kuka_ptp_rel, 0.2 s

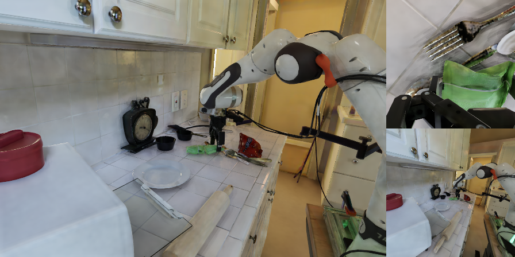R joints -16 41 -27 -91 22 127 -82, 549 -421 16, -1 0 -100, -55 84 1, 87. Camera 325 624 455, 30 -90 -31, -94 -33 6

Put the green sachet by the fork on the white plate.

PTP_REL {A1 -0.11, A2 0.03, A3 0.15, A4 0.01, A5 -0.08, A6 0.07, A7 0.05}
